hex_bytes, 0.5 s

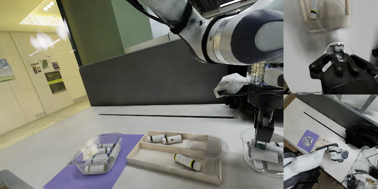R 261 281 325, -9 99 7, 63 0 78, 22. Camera 341, -6 24 97, 97 22 0

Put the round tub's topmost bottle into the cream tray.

8C079642880677F869FFF
